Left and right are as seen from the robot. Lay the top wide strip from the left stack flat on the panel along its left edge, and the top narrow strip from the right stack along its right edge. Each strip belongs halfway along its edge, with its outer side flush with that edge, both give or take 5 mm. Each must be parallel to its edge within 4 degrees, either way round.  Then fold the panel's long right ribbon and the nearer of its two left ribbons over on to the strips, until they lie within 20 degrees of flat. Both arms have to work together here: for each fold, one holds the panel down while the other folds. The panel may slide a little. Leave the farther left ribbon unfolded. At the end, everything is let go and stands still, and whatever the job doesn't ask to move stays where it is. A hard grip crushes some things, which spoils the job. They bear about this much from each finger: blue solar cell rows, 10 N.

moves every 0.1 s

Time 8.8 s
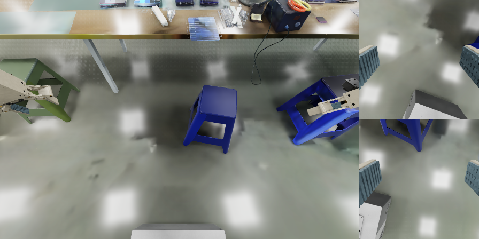C561 R613603319493596525597500525077e632485250 L402602318494596526592495538076e360506258 E500562

L543502473494504500500e528488510
L534503475494504501500e525491508
L527503478495503501500e521493507
L521503481496502501500e517495505
L514502486497501501500e512497503
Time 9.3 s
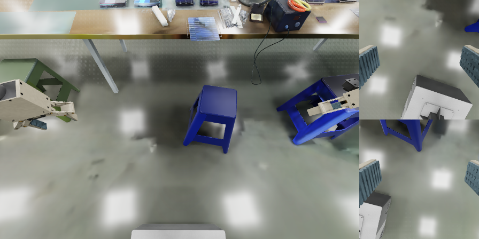C562 R612604311493596525597500525077e631486242 L417604299494598517594499534076e370503254 E500562

L507501493e507498502
L502500498e502499500
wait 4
B505502500
B510504500
B514506500
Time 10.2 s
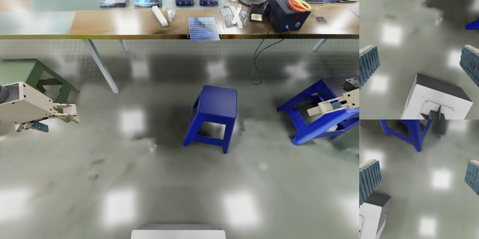C562 R612604311493596525597500525077e630486243 L418604298494598516594500533076e371503255 E500562

B517507500
B518508500
B518508500
B518508500
B518508500
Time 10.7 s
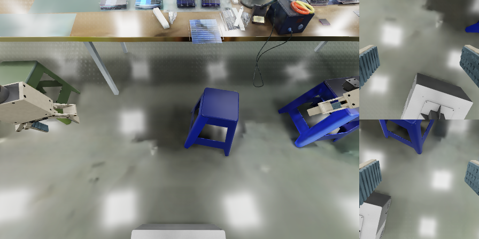C562 R609602313493596525597500526077e628484244 L415602298494598516594500534076e369501254 E500562

B518508500
B518508500
B518508500
B519508500
B519508500
